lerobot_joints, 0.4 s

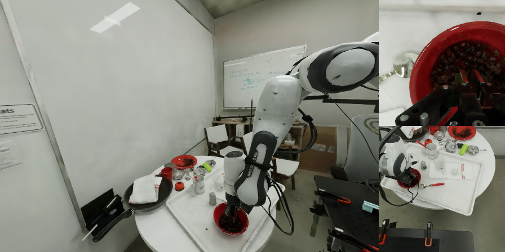R joints 12 51 -4 -119 16 170 11, 523 51 55, 0 -1 -100, 30 95 -1, 7. Camera 403 562 654, 53 -81 -24, -84 -53 -7
{"j1.pos": 12.0, "j2.pos": 51.2, "j3.pos": -4.1, "j4.pos": -119.4, "j5.pos": 16.3, "j6.pos": 170.3, "j7.pos": 11.4, "grip.pos": 9}

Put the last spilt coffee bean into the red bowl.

{"j1.pos": 11.1, "j2.pos": 52.2, "j3.pos": -3.9, "j4.pos": -117.9, "j5.pos": 16.4, "j6.pos": 169.5, "j7.pos": 11.2, "grip.pos": 30}
